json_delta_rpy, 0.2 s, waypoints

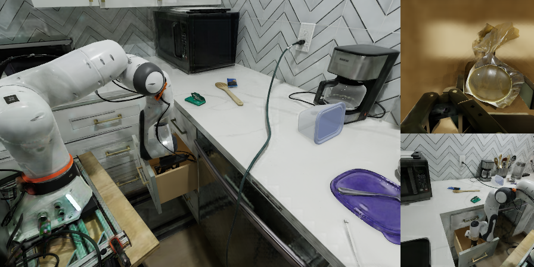R 449 132 -459, -3 -8 -100, -97 24 1, 66. Camera 37 -609 404, 55 62 -56, 74 -67 -1

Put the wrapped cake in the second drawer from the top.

{"arm": {"position": {"x": -0.1, "y": -0.2, "z": 1.0}, "rotation": {"roll": 0.0, "pitch": 0.0, "yaw": 0.1}, "grip": 0.86}}
